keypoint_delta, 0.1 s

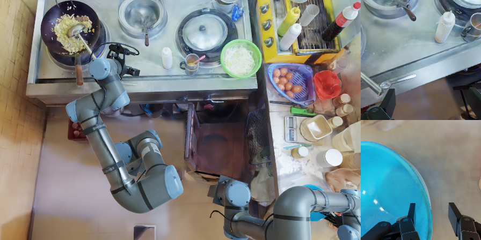R 734 1440 -120, -26 93 25, 66 36 -66, 44. L -246 1134 548, 14 89 44, 95 0 -30, 88. Camera 2303, 0 97 26, 100 0 0

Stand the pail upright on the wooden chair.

R508468495497499503503502497
